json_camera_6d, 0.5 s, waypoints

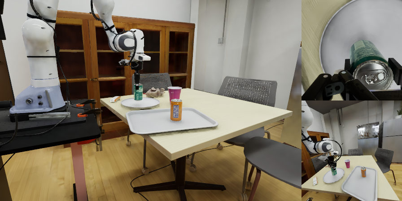R -88 -84 1114, -1 97 26, -10 -26 96, 58. Camera 317, 0 -97 -25
{"arm": {"position": [-0.088, -0.084, 1.114], "rotation": [-0.995, 0.013, -0.103, -0.103, -0.261, 0.960], "gripper": 0.058}}

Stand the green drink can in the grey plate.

{"arm": {"position": [-0.104, -0.052, 1.133], "rotation": [-0.996, 0.016, -0.084, -0.085, -0.242, 0.967], "gripper": 0.018}}
